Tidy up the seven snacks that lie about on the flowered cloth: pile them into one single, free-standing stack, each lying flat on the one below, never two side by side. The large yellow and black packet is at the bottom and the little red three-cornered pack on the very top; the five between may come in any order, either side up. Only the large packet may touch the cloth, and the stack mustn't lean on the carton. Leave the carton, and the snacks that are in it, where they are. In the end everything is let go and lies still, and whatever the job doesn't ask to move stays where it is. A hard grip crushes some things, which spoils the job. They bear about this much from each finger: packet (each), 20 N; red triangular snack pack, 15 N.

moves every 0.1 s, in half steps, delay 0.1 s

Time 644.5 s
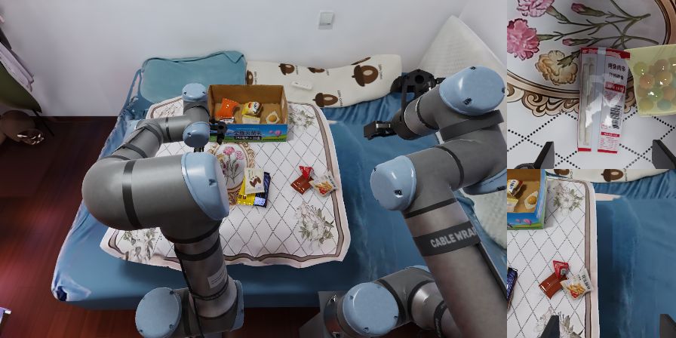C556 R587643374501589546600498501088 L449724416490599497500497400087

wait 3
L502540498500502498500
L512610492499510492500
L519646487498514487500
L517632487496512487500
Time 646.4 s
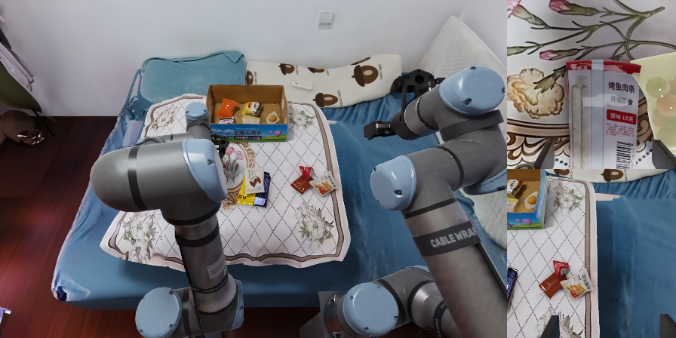C556 R587643374501589546600498501088 L451742415495600496493495400087

L500502500502498500479
hold
L500502500500500500487
hold
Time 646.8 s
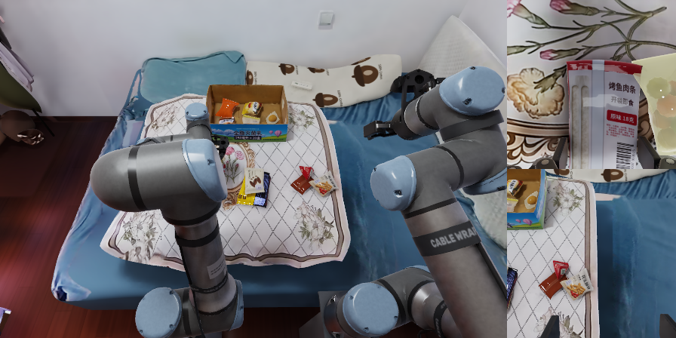C556 R587643374501589546600498501088 L451743415495600496494496400066

hold
L500502500
hold
L500504500
hold
hold
L500500500
hold
L500498500
L500496500
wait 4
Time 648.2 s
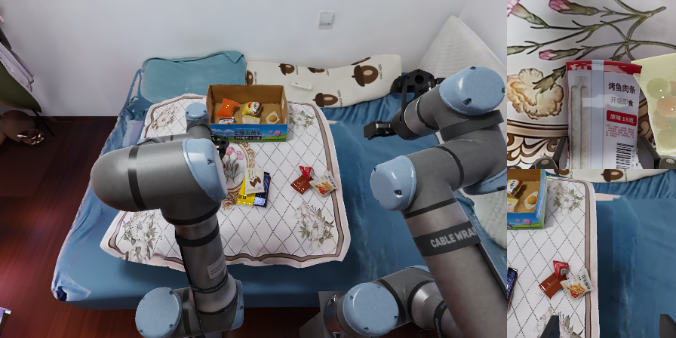C556 R587643374501589546600498501088 L451743415495600496494496400066

hold
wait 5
L500500500500500500492
L500500500500500500492
L500500500500500500492
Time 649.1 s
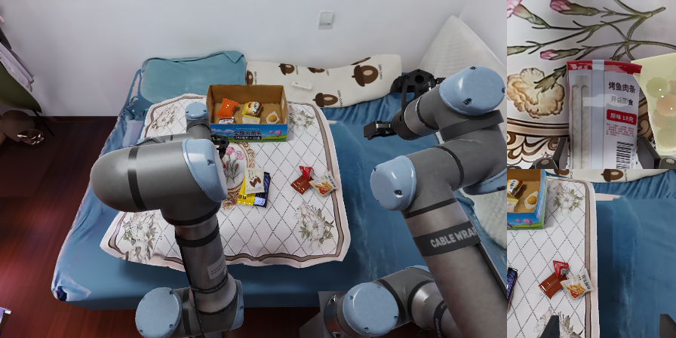C556 R587643374501589546600498501088 L451742415495600496494496400066

hold
hold
hold
hold
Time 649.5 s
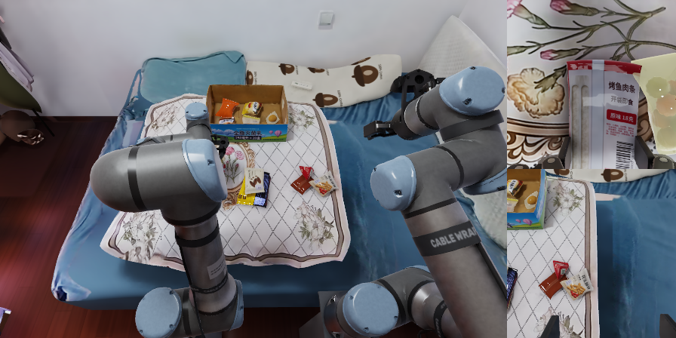C556 R587643374501589546600498501088 L451742415495600496494496400059

L500500500500500500507
L500500500500500500507
hold
hold
L500502500500500500496
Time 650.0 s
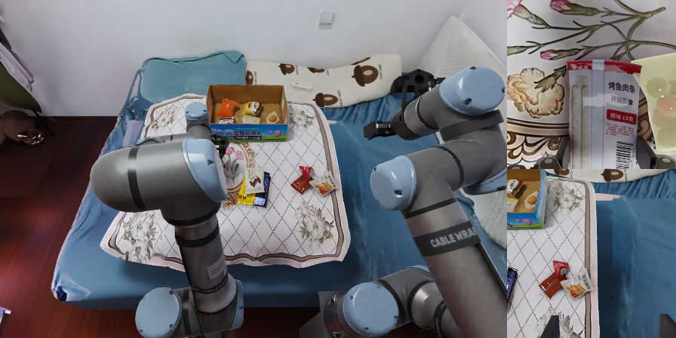C556 R587643374501589546600498501088 L451742415495600496494496400064

L500502500500500500493
L500502500500500500493
L500502500500500500493
hold
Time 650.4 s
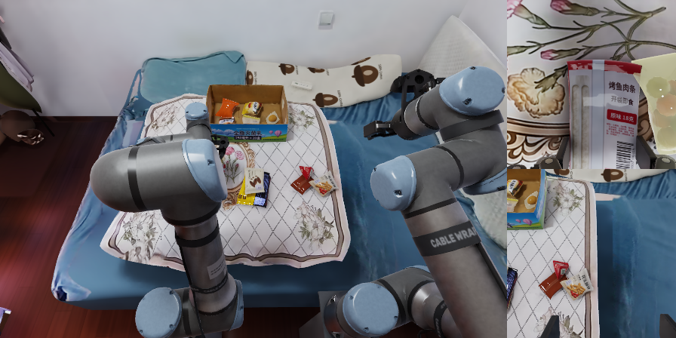C556 R587643374501589546600498501088 L451742415495600496494496400059

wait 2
L500498500
L500496502
L501494504
L501494506
L501494508
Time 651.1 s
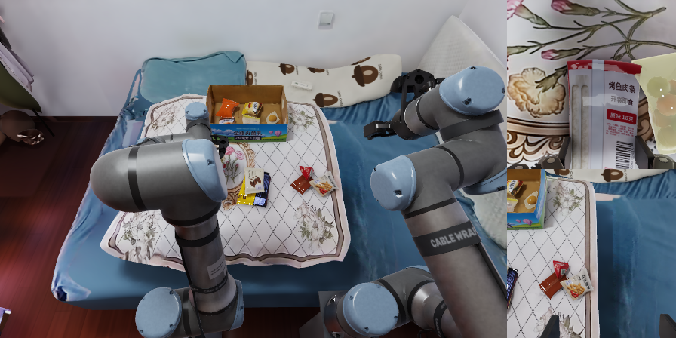C556 R587643374501589546600498501088 L451742415495600496494496400059

L501496508
L501496508
L501498508
L501498508
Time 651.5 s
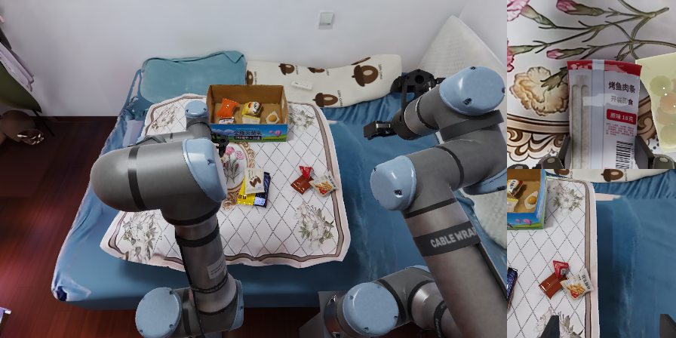C556 R587643374501589546600498501088 L451741416495600496494496400059

L503498509
L501498506
L501498504
hold
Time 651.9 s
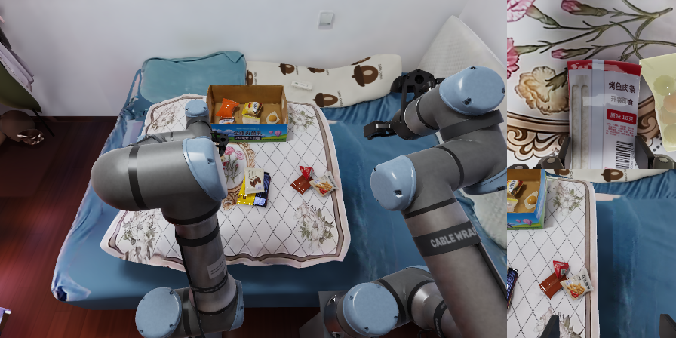C556 R587643374501589546600498501088 L451741417495600496494496400059

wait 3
L502490500
L504480499
L513458494502484500500
L522436492504468499500
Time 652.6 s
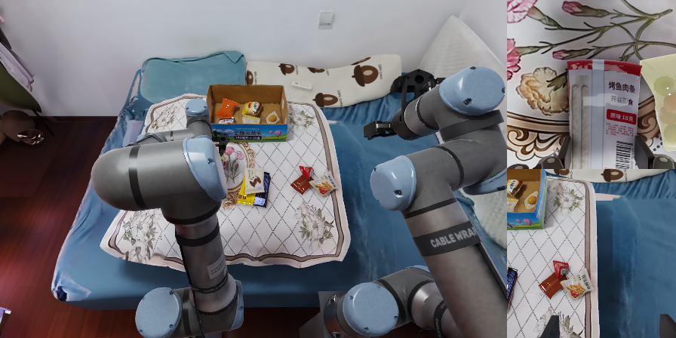C556 R587643374501589546600498501088 L451740417495600496494496400059

L542410483506454499500
L561392474506444499500
L579382465508438499500
L592378459508436499500
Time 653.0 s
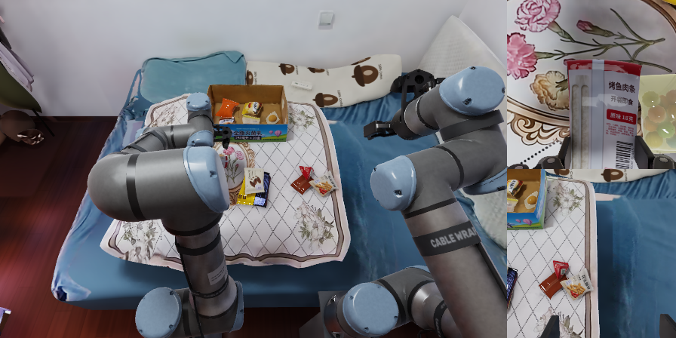C556 R587643374501589546600498501088 L456731415496600497511497401059

L575406466506450501500
L553434477504466501500
L529462487502480500500
L514478492502490500500
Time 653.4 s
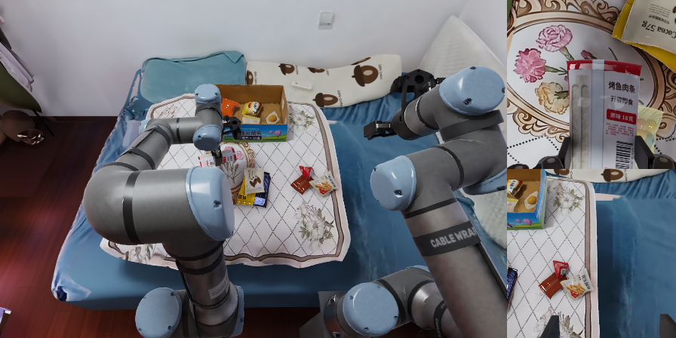C556 R587643374501589546600498501088 L465720411496600498532500405059

L507488497
L502492498
L500496500
hold
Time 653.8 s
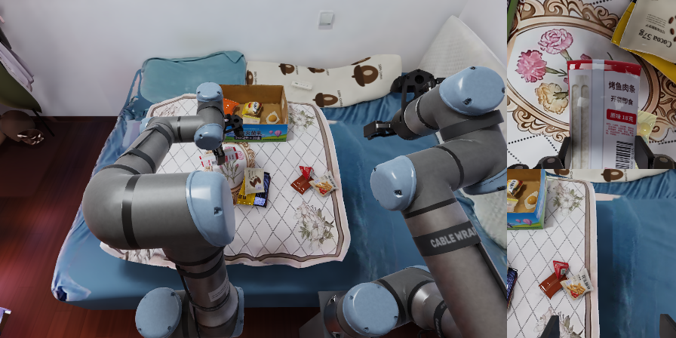C556 R587643374501589546600498501088 L466718411496600499535500406059

hold
hold
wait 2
L515508495500498500500
L556522483500490500500
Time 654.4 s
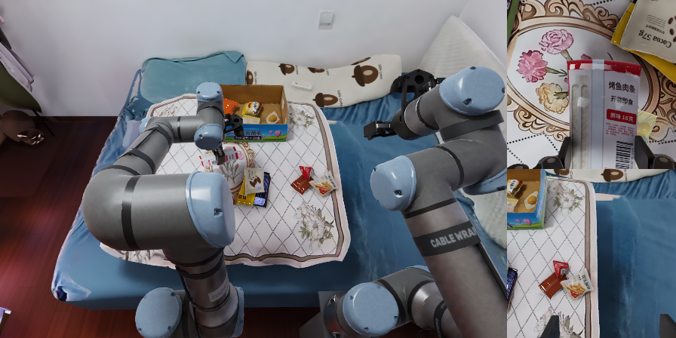C556 R587643374501589546600498501088 L466717411496600499535501406059

L610542462500478500500
L661562439500468500500
L689576417500462500500
L691576407500462500500
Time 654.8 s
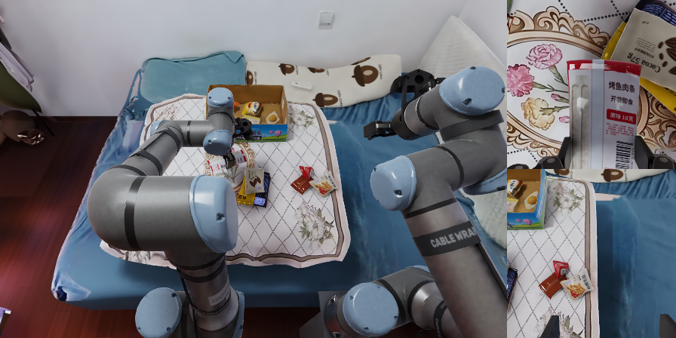C556 R587643374501589546600498501088 L477721407496600499542501409059

L657564416500468500500
L610546438500476500500
L566528461498486500500
L536516478498492500500
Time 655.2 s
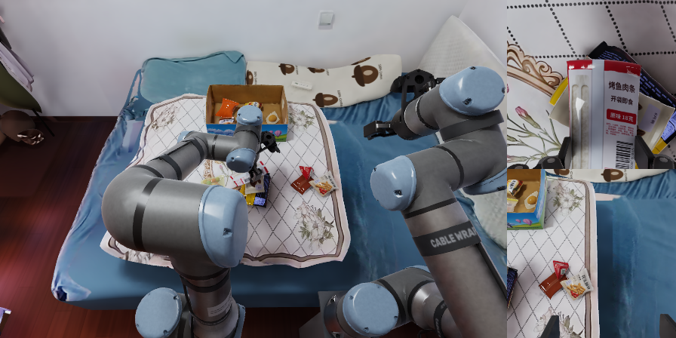C556 R587643374501589546600498501088 L496729398496600499554501416059

L518510489
L509506493
L505504497
L504502499
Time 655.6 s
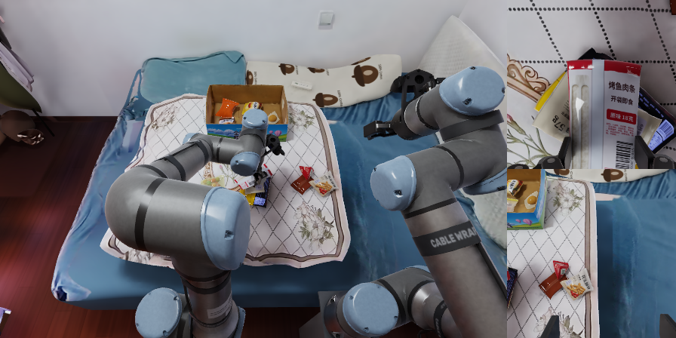C556 R587643374501589546600498501088 L499730396496600498556501417059

hold
hold
hold
hold
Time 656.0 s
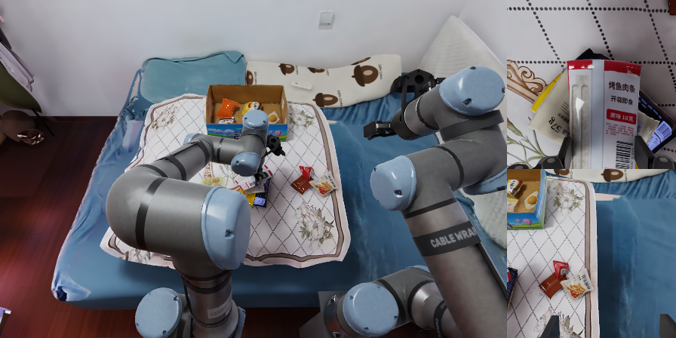C556 R587643374501589546600498501088 L500731396496600498556500417059

hold
L498506502
L498514500
L498518500
L498520500
L498518498
L498514498
L498510498500500500528
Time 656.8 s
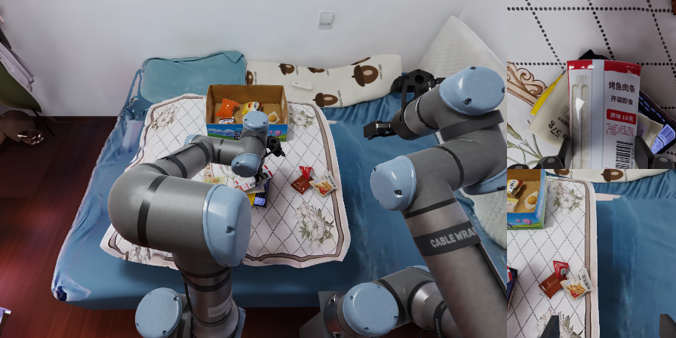C556 R587643374501589546600498501088 L500733396496600498556500417059

L498506498500500500528
L498498498500500500528
L498492498500500500528
L496470499500500500520
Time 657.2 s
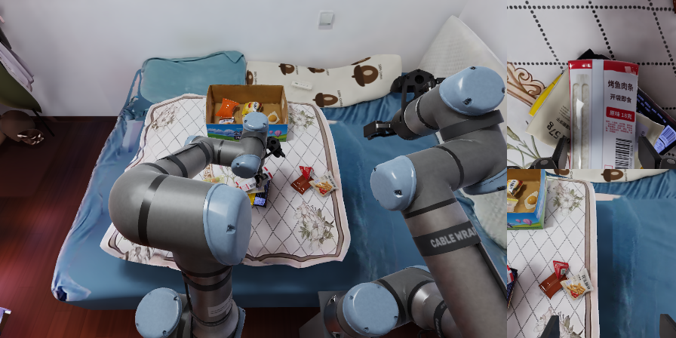C556 R587643374501589546600498501088 L500733396496600498556500417074

L496448499500500500506
L487418502
L479396502
L461386501
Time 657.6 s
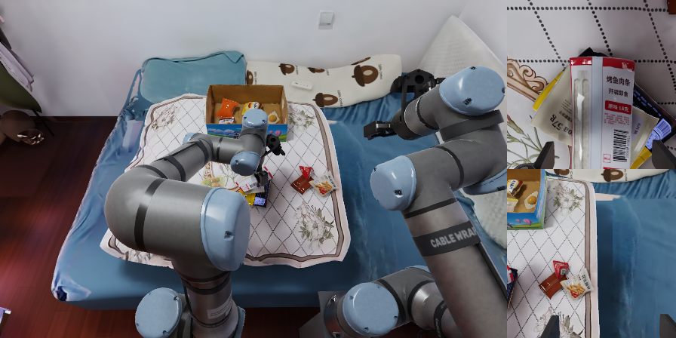C556 R587643374501589546600498501088 L499729395496600498556500417087

L447382501
L453408500
L465436500
L480462501
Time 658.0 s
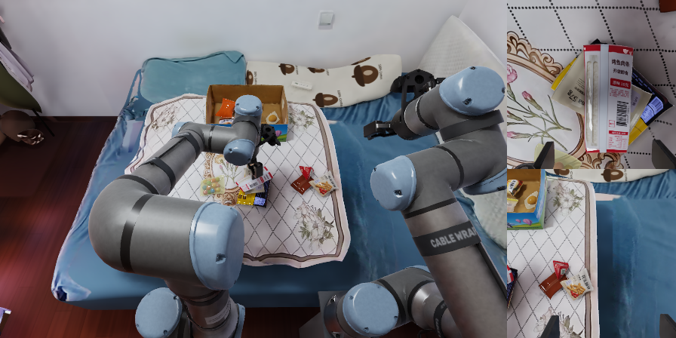C556 R587643374501589546600498501088 L494716396496600498556500417087

L490478500
L494488501
L498492502
L498496502
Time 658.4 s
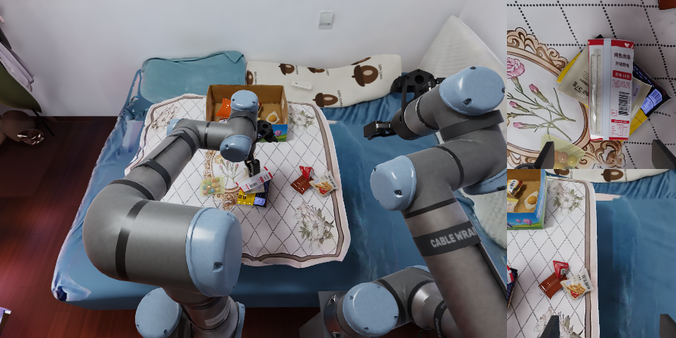C556 R587643374501589546600498501088 L492713396496600498556500417087

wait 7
L502504498
hold
hold
hold
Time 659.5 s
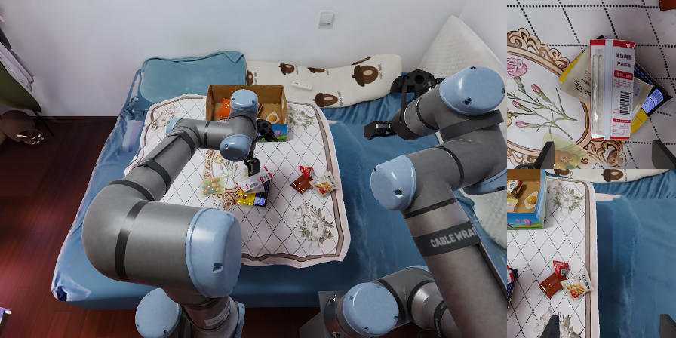C556 R587643374501589546600498501088 L492712396496600498556501417087

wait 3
L492498501
L471500505502506500500
L438500507504512501500
L401502511506520499500
L364502511508528501500
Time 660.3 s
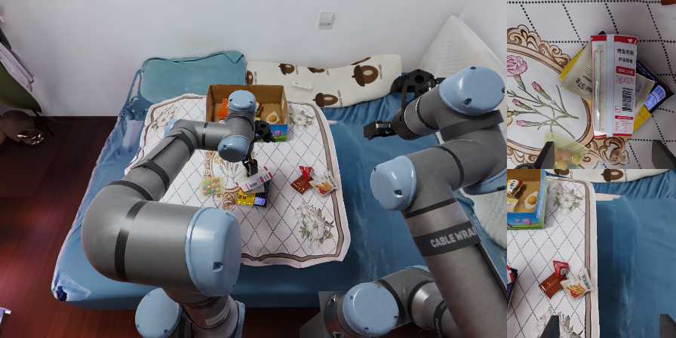C556 R587643374501589546600498501088 L489713396496600498554501416087

L337504506510534502500
L315506500510538504500
L307506491509542506500
L306508481509542508500
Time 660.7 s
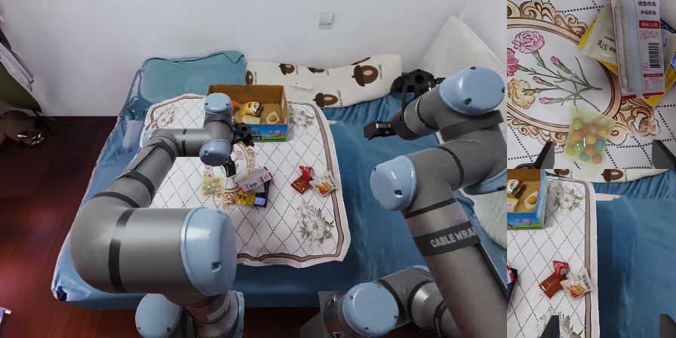C556 R587643374501589546600498501088 L468714397496600503541504409087

L316508472509540508500
L335508467507536507500
L361506468507532507500
L397504474505524507500
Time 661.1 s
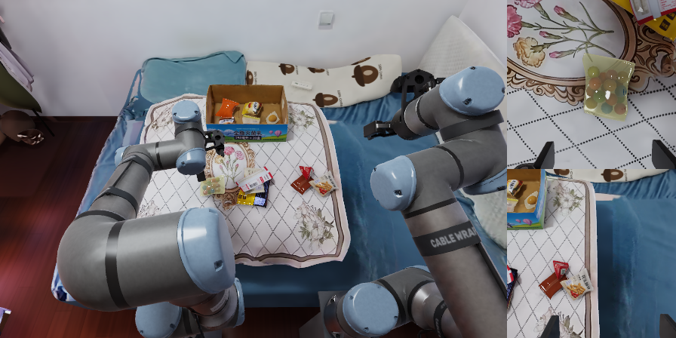C556 R587643374501589546600498501088 L449715394494600506527508404087

L432502482503516505500
L461500489502508502500
L479500494
L488498498
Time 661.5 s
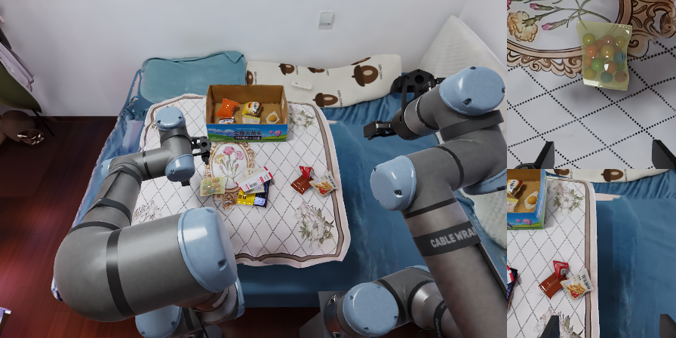C556 R587643374501589546600498501088 L439716392492599508519510402087

L494498499
L496498499
hold
hold
